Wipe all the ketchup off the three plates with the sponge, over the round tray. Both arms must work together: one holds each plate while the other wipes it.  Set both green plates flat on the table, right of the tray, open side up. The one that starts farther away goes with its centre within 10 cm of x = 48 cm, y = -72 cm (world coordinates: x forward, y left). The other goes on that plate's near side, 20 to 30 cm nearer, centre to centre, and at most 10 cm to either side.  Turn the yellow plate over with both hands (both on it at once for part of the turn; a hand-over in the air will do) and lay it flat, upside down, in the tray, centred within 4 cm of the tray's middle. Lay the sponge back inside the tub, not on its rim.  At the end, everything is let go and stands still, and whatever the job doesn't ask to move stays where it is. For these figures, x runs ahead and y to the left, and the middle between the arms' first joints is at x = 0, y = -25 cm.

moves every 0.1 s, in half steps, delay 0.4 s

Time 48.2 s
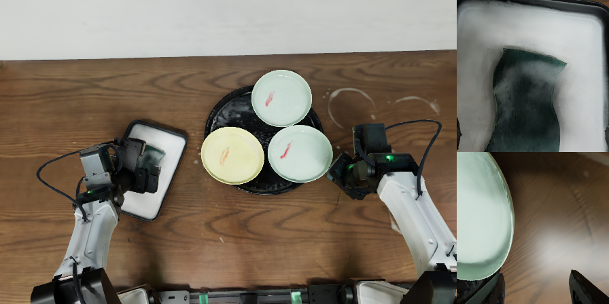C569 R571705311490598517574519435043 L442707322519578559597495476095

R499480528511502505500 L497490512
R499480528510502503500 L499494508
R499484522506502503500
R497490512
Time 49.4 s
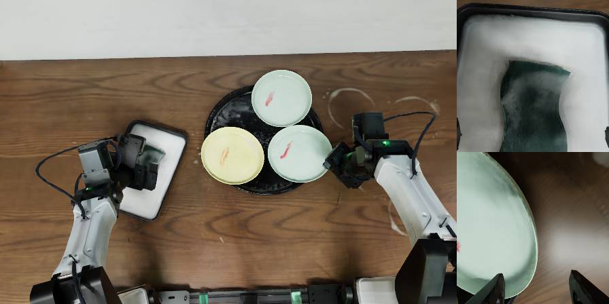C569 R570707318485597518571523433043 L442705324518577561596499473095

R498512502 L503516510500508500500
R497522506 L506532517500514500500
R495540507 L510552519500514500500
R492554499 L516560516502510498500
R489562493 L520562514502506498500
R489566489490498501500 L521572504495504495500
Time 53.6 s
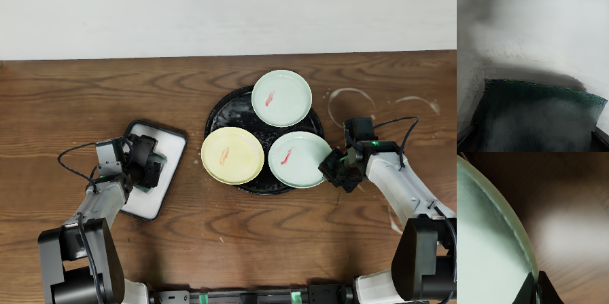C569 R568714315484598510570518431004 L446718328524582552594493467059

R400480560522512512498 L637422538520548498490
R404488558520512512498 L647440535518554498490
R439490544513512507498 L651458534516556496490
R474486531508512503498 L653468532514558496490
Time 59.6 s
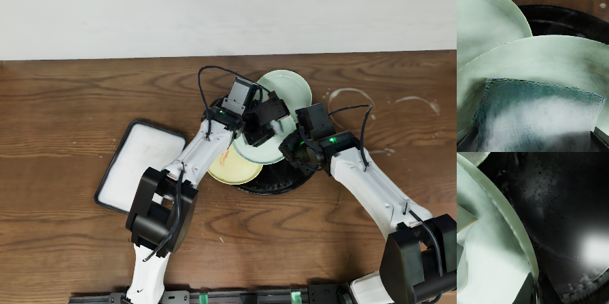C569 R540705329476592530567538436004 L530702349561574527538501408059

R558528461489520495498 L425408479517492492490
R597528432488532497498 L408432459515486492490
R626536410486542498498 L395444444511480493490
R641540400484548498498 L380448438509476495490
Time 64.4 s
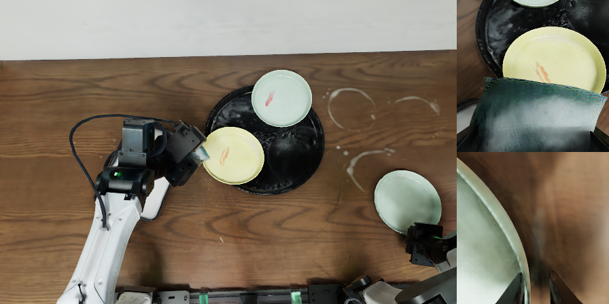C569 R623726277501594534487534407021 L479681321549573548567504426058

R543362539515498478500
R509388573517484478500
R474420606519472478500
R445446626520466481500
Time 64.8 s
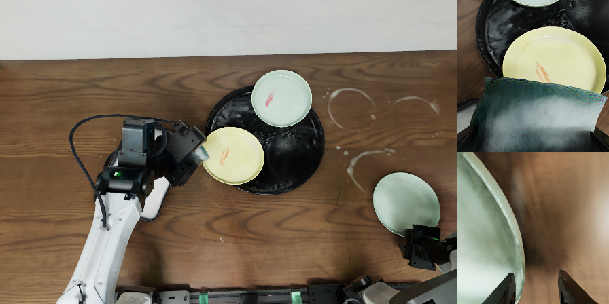C569 R618721274494595530485528405029 L479681321549573548567504426058

R439454630522470483500
R435458633522470485506
R431460633521472489506
R430462635519470492505
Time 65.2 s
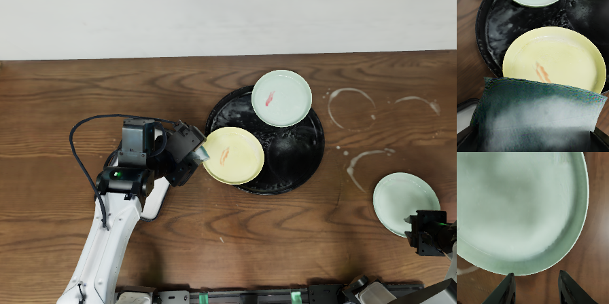C569 R614710284495595532500532405029 L479681321549573548567504426058

R428462640519470492500
R426460642521470491500
R422460642521468491500
R420460643521468491500
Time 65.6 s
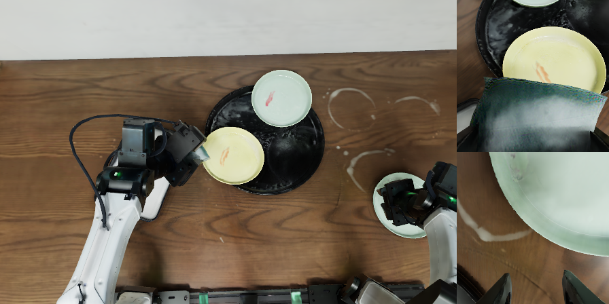C569 R600709302493593536525536410035 L479681321549573548567504426058

R418460643521466493500
R416460643521464493506
R415460645521462493506
R416468641522464495500
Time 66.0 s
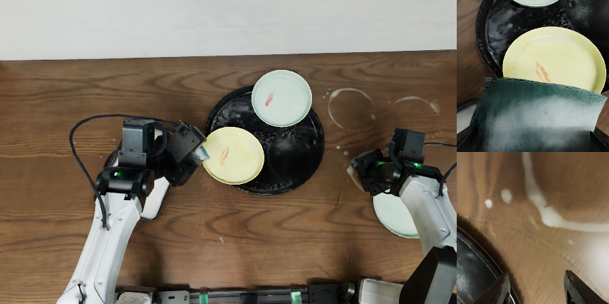C569 R586709321488592537545538419037 L479681321549573548567504426058

R419476633522466495500
R433496613518478498500
R443510599516486500500
R464498571514494502500
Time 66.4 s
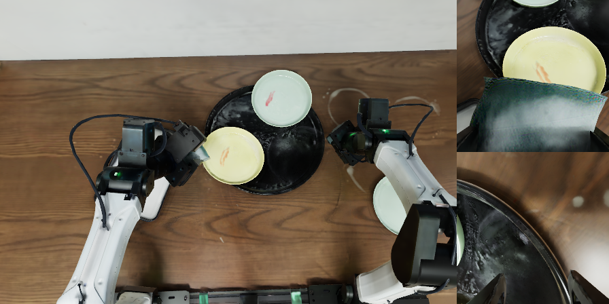C569 R571710344483591537564539433042 L479681321549573548567504426058

R480480549514498502500
R489460540516500502500
R489456540517500504500
R488456538517500504500
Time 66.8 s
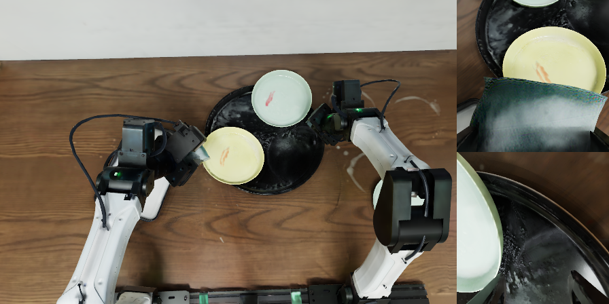C569 R563716354481591537570539440042 L479681321549573548567504426058

R486456538517498504500
R487464530513498505500
R490476515506500503500
R495486507
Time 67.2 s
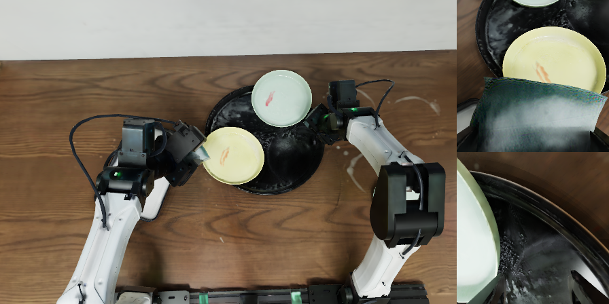C569 R562718356482591537571538441042 L479681321549573548567504426058

R496492502
R498494502
R498494502
R498494502
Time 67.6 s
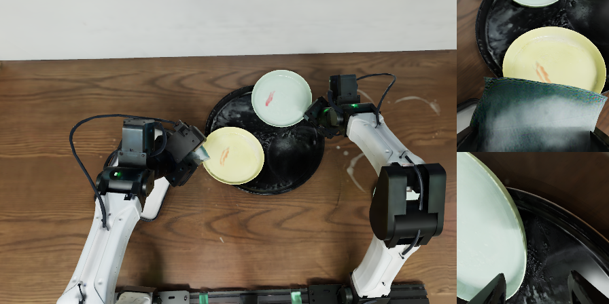C569 R561714360481589542571542443042 L479681321549573548567504426058

R498496500
R498496500
hold
hold
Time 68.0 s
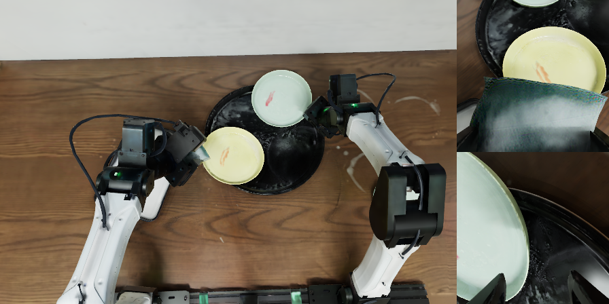C569 R561713360481589542570542443042 L479681321549573548567504426058

hold
R491504505
R483512512
R482530518
R486554520
R492574519492500499500
R494580517490502499500
R497558512492502499500
R500538504
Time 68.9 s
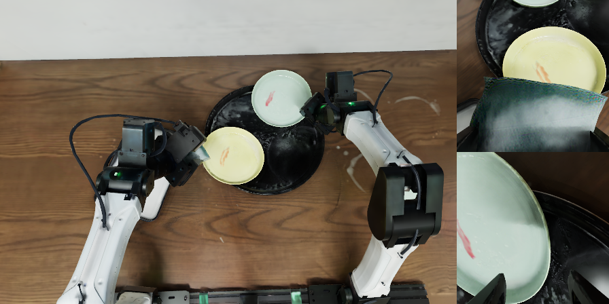C569 R558712363480587546570545445042 L479681321549573548567504426058

R502526500
R504526498
R503528496
R503528496
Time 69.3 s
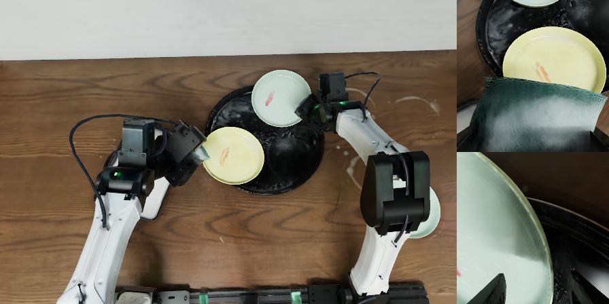C569 R557719366480587544570544444042 L479681321549573548567504426058

R503524496
R503516496
R502508498
hold
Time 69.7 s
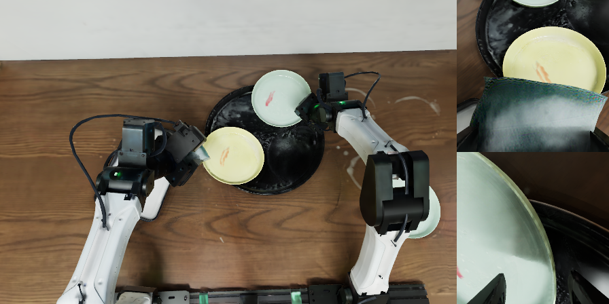C569 R557720367480588544570544444042 L479681321549573548567504426058

hold
hold
hold
R502502500500500498460
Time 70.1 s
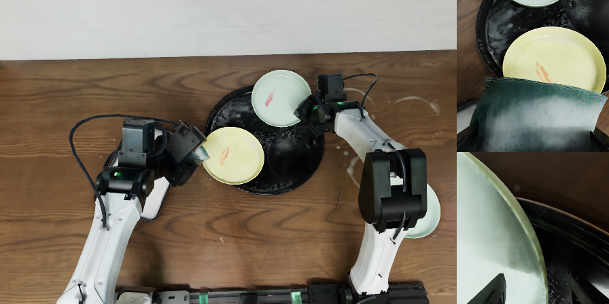C569 R557722366480588542570543443042 L479681321549573548567504426058

R502502500500500498460
R502502500500500498484
hold
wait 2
R504476498
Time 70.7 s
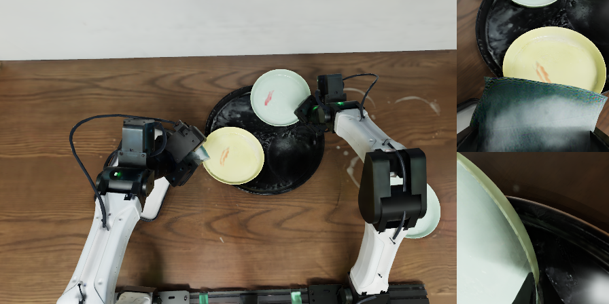C569 R557722366480588542570543443004 L479681321549573548567504426058

R505452495
R505422487 L532502516500508498490
R504396483 L564504533500518496490
R487390461506500503498 L601510552499528494490
R470388449511502507498 L627510565501532492490
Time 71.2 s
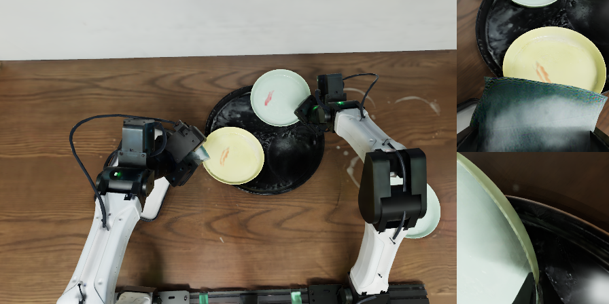C569 R557722366480589541570542443004 L479681321549573548567504426058

R452408423507502509498 L639504566503536490490
R447444396497504508498 L643502563501536490490
R448472387491506509498 L636504560501534490490
R452480387491508507498 L630508559501532490490
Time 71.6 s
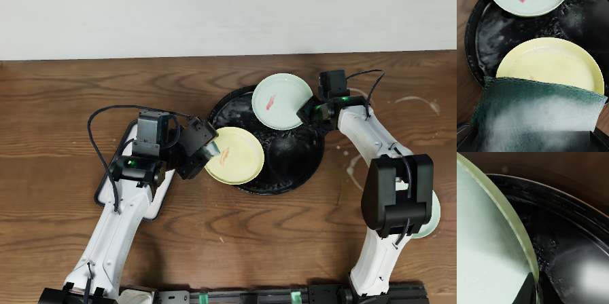C569 R557715360482591536571538440004 L488683327553572544560505420058

R455476393493510509498 L615518549501522492490
R458472398495510509498 L604526542499516492490
R476474432497510506498 L582540530497510494490
R493478463499508506498 L568550526498506496490
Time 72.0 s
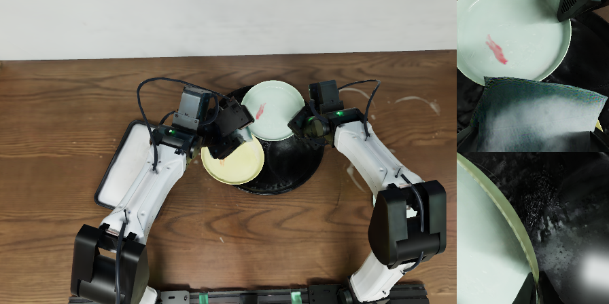C569 R547708346479591535570539440004 L509685338562570535546504411058

R506484483500508504498 L549558518496502497490
R508486485 L538562516
R508486485 L530560513
R508486485 L523564509492500501490
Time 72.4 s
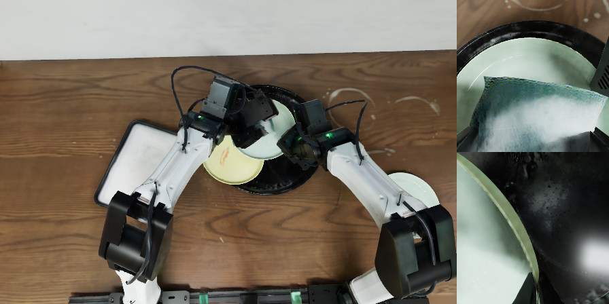C569 R540706333478592531568538437004 L523690345566568532539505408058

R507486489 L518554502490500503490
R503490496 L514542498492500503490
R502496496 L514528496494502501490
L514522496
